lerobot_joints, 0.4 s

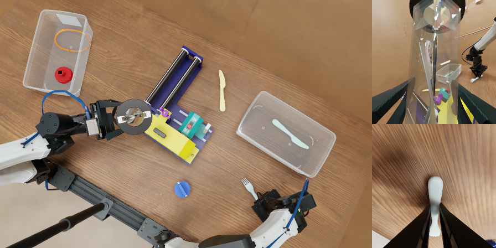R joints -39 119 82 -54 -2 74, 282 -489 20, -3 5 -100, -91 41 4, 16. L joints -25 72 25 62 28 12, 307 21 293, 59 -79 18, -74 -61 -27, 65. Camera 271 -180 959, 14 8 -99, 49 -87 0
{"right_j1.pos": -39.0, "right_j2.pos": 118.6, "right_j3.pos": 81.7, "right_j4.pos": -54.4, "right_j5.pos": -1.5, "right_j6.pos": 74.2, "right_grip.pos": 18, "left_j1.pos": -24.6, "left_j2.pos": 72.3, "left_j3.pos": 25.4, "left_j4.pos": 62.1, "left_j5.pos": 28.2, "left_j6.pos": 11.5, "left_grip.pos": 69}

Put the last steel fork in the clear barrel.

{"right_j1.pos": -41.0, "right_j2.pos": 121.0, "right_j3.pos": 86.0, "right_j4.pos": -54.3, "right_j5.pos": -1.4, "right_j6.pos": 83.4, "right_grip.pos": 0, "left_j1.pos": -24.6, "left_j2.pos": 72.3, "left_j3.pos": 25.4, "left_j4.pos": 62.1, "left_j5.pos": 28.2, "left_j6.pos": 11.5, "left_grip.pos": 26}
